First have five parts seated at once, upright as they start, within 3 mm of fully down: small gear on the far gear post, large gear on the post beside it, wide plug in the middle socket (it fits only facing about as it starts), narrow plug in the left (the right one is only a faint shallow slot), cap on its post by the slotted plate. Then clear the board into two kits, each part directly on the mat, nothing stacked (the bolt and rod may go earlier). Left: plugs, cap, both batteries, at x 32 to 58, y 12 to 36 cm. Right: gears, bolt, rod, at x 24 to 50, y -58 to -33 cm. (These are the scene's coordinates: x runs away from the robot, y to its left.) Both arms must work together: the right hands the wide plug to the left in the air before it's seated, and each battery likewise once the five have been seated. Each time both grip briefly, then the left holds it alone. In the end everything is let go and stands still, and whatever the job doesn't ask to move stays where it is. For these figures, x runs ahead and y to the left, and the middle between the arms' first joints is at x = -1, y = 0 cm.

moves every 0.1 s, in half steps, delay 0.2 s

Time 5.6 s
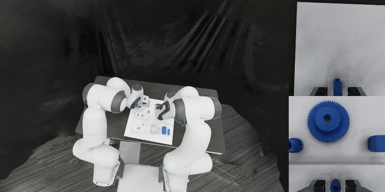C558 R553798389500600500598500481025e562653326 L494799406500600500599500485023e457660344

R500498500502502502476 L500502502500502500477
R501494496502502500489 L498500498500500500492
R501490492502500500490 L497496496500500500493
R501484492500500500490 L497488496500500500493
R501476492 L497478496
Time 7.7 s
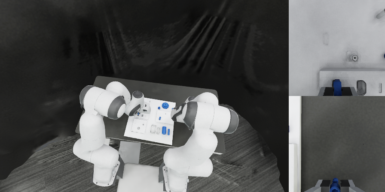C558 R593791372501600499598499480012e573647313 L495796389500600500598500481008e457653335

R551530454 L494500489
R521540472 L494500491
R503540483 L497498494
R494538491 L497496496
R495524493 L500496500
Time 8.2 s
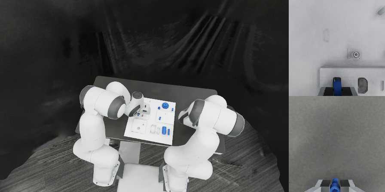C558 R605796364501600500598499480012e579648314 L495796387500600500598500481008e457653335

R495514497 L500494500
R498504498 L500494500
R498500500 L500494500
L500494500
L500494500
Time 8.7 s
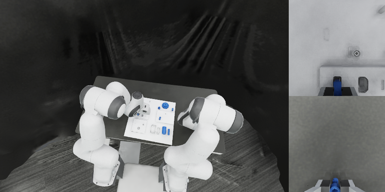C558 R605799364501600500598499480012e580650317 L495796387500600500598500481008e457653335

L500496500
hold
hold
hold
hold
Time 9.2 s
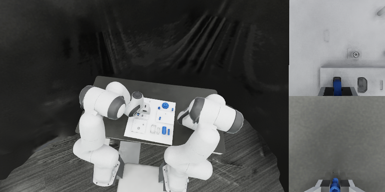C558 R605799364500600500598500481012e580650317 L495796388501600500598500481008e457653334

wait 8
L500506498
L499512494498502502493
L499518494
L499520496
L502524500
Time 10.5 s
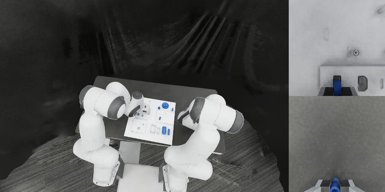C558 R605799363500600500598500481012e581650317 L494796387500600500598500480008e457653334

L502526502
L503530506
L503534506
L506532511
L509530517
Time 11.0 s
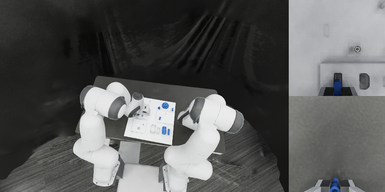C558 R605799363500600500598500481012e581650317 L494797386499600500598501480008e458653334

L512528520
L513528524
L513528524
L513528524
L509528515
L505528507
L505528505
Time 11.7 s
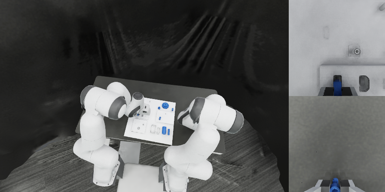C558 R605799363500600500598500481012e581650317 L495797387499600500598501480008e458654335

L503528504
L500528502
L500528502
L500528502
L500528502
L500528502
L500528502
L500528502
L500528502
L500528502
L501524506
L502522510
L502522512
L504522513
L505522517
L506522519
L506522519
L506522519
L504524513
L502524510
L501524506
L500524502
L500524502
L500524502
L500524502
L500524502
L500524502
L500524502
L500524502
L500524502
L501522506
L503522508
L504522509
L504522511
L505522515
L507522517
L507522517
L505522515
L504518509
L503512504
L500506500
L500504498
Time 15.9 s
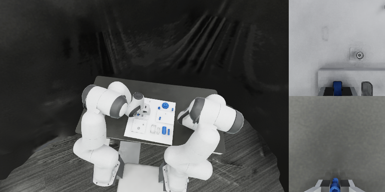C558 R605799363500600500598500481012e580650317 L495799388499600499598501481008e459655337

L500504498
L500504498
L500504498
L500504498
L500504498
L500504498
L500504498
L500504498
R500502500 L500498498
R500506500 L500490498
R500506500502500500516 L500488498500500498517
R500504500502500500516 L500488498500500498517
R500502498502500500515 L497484496500500498516
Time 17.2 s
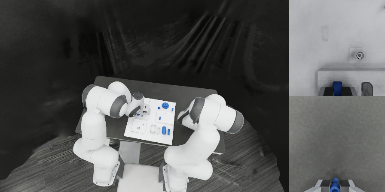C558 R605799363500600500598500481012e580650317 L495799388499600500598501481008e459655337

R498498498 L497482494
R498492498 L497472494
R500486500 L497462494
R500478500 L497448494
R500472500 L495434495
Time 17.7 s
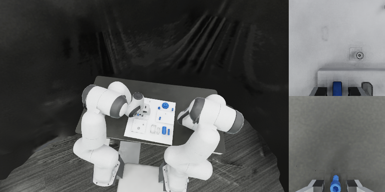C558 R605798363500600500598500481027e580650316 L495799388499600500598501481024e458654336

R500464498 L514432499
R500458498 L535434504
R489458508492500503500 L574452515
R479460516484500503500 L609468529
R459472540472498505500 L616492534
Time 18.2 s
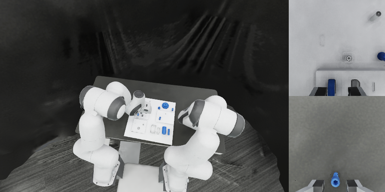C558 R604793363500600500598500480027e577647312 L499793389500600501598500480024e458653334

R447484565462496505500 L614512534
R440496582456494506500 L580530524
R438506595452494505500 L546538516
R439520599450494505500 L518526511
R441532600448494505500 L506510511
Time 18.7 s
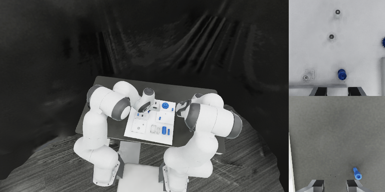C558 R590785373493597476598502480027e572648313 L516795393501600500598499479024e464657337

R443538602448494505500 L504494509
R442540604448494507500 L508486509
R442540604448496507500 L507484507
R438540607448496507500 L507484505
R446546595455498508500 L505486503
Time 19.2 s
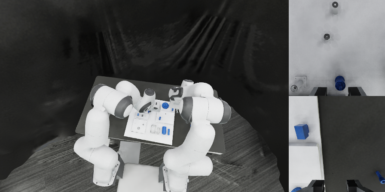C558 R578785386492586449599500484027e571656328 L516797394501600499598499480024e465659340

R455554586461500509500 L502488500
R477560561473502507500 L500490498
R493560542481504506500 L498492498
R505548526489504504500 L496492499
R509532517494504503500 L496494499
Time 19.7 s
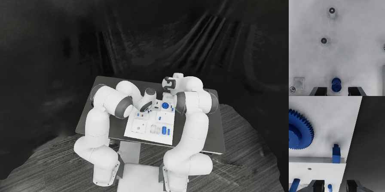C558 R568790398491572431599499486027e570671344 L518796395500600499598500481024e465659340

R509520515 L496496499
R508512513 L497500496
R508512511 L497502496
R508512511 L497502496
R508514509 L497502496
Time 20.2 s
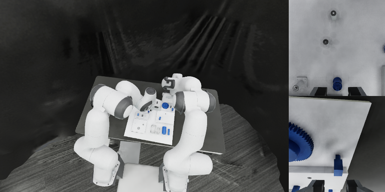C558 R569792399491571430599500486027e570675347 L517795395500600499598500481024e465659339

R505514507 L497502496
R503512504 L497502496
R498506502 L497502496
hold
R496496501
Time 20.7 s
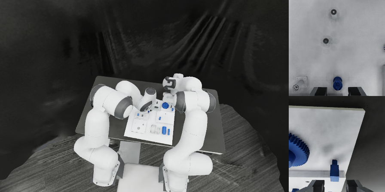C558 R570795400489570429599500484027e571677348 L517795395500600499598500481024e465659339

R498494498
R500494498
R502496498
R502496498
R502496498
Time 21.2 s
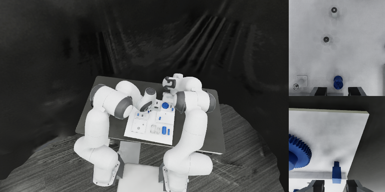C558 R569794400488570429599501484027e572678349 L517795395500600499598500481024e465659339

R502496498
R502496498
R502496498
R502496498
R501496496
R501498496
R501500496
R501500496
R501502496
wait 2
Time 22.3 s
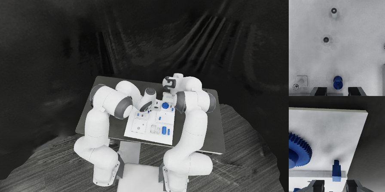C558 R569794400488570429599501485027e572677348 L517796395500600499598500481024e465659339

hold
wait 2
R501512506 L503510504502500500500
R502524510 L505520505
R502534510 L505530505
R502542510 L507540503
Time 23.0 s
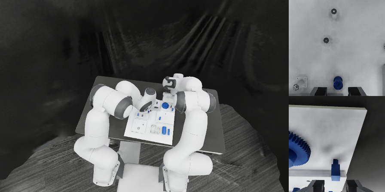C558 R570794400488570429599500484027e572677348 L517796395500600500598500480024e465659339

R499544506 L508542499
R499540504 L508540497
R499532506 L508532499
R499524508 L508524501
R499518508 L509518503
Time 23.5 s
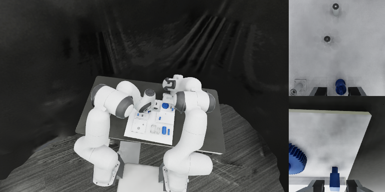C558 R570798399488570429599500484027e572679349 L516799395500600500598500480024e466660340

R500516510 L509516503
R500516510 L509516503
R499516508 L509514504
R501512508 L507510507
R501508508 L506504509
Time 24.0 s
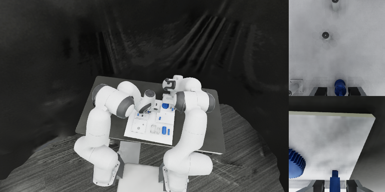C558 R570799399488570430599500484027e572680350 L516801394500600500598500481024e467661341

R501504506498500500474 L503500508500500500476
R503500504498500500474 L503498506500502500476
R502494498498500500490 L500494500500502500489
R501490496498500500490 L497492496500502500489
R501482494498500500490 L495484495498500500489
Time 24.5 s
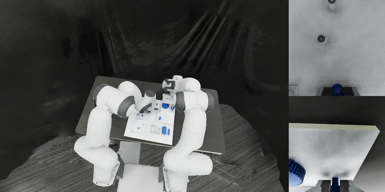C558 R570801401488570430599500484011e572681351 L517801395500600501598500481012e468662342

R499472494 L495474495
R499464492498508500490 L489454496
R496458491498514500490 L481432495
R485448486498530500490 L443426500
R474438482498542500490 L405426505
R463438476498550502490 L398456498
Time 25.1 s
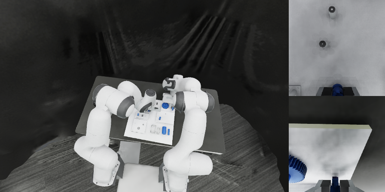C558 R569798401486570430598500480011e572680350 L517797397500600502598500481012e466660341

R457438467500554502490 L406488489
R452446460500556502490 L441508476494502499490
R448452459500558500490 L471518473495504497490
R443460455500558500490 L489512475497504496490
R441464456500558500490 L492506481497504496490
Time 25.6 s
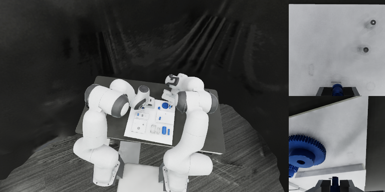C558 R562791401464569438586500450011e573673345 L504795400498600501598502482012e460657339

R443466455502554500490 L493502485
R445468457502552500490 L493500485
R458470461500540500490 L494498487
R469474463500532500490 L494498487
R482478471500520500490 L496498487
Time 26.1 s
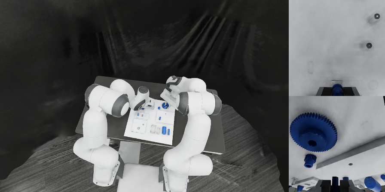C558 R552788397446570452567500425011e572666340 L504796399499600501598502482012e460657339

R489482475500514500490 L496496489
R492484479500510500490 L497494492
R492486481500508500490 L497492494
R492486481502508500490 L498492498
R493486483502506500490 L498490498
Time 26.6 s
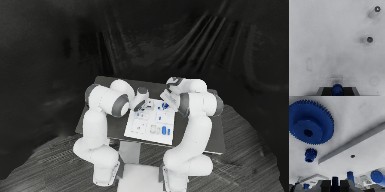C558 R551787396444570455562500422011e572663337 L503797397500600500598500480012e460657339

R495486483 L498492500
R497488486 L498494498
R499492492
hold
hold
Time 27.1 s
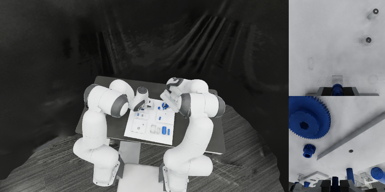C558 R550785394443570457560500420011e572661335 L503795397500600500598500481012e460656339

R498506502
R498506502
R499506504
R499506504
R499506504
R499506504
R499506504
R499506504
R501504504
R501502504
R501500504
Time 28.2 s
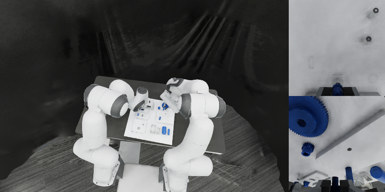C558 R550785393443570457560500420011e572660334 L503795397500600500598500481012e460656338

R501498504
hold
hold
hold
hold
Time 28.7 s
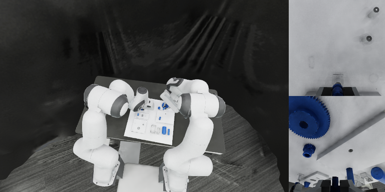C558 R550785394443570458560500420011e572661334 L503795397500600500598500481012e460656339

hold
L502508502
L502516502
L502520502
L502524502
L502526502
L503528506
L506528509
L506526511
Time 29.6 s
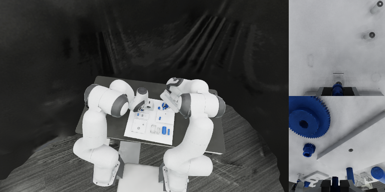C558 R550785394443570457560500420011e572661334 L502797396499600498598500481012e460657339

L509524517
L512524520
L512524522
L514522524
L512522522
L511522518
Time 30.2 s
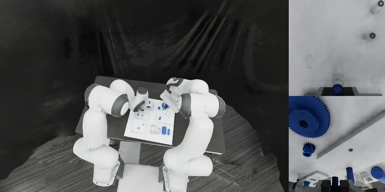C558 R550785394443570457560500420011e572661334 L503797397500600499598500481012e460657340

L506520511
L503518506
L501514504
L498510500
L500510500
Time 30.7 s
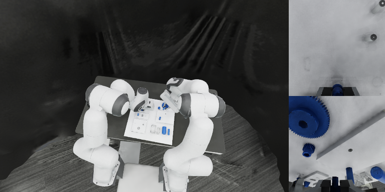C558 R550785394443570457560500420011e572661334 L503799397500600498598500481012e460658341

L500510500
L500510500
L500510500
L498510500
L498508500
L498508500
L498508500
L498508500
L498502500
